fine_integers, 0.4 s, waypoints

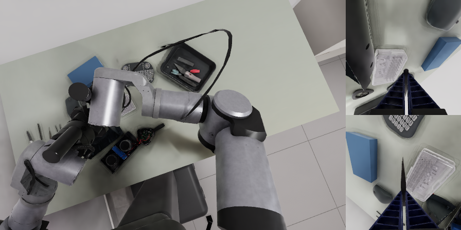R 407 2 79, 30 26 -92, -78 -49 -39, 9. L 391 35 71, 52 -15 -84, 78 50 39, 8. Camera 214 -191 702, 11 -4 -99, -33 -94 0
40728,206,7921,-24236,13159,-2013,881,39080,3465,7064,13390,22102,1937,838

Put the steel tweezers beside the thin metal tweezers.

40722,238,7914,-24230,13155,-1998,2206,39125,3479,7074,13449,22082,2039,0
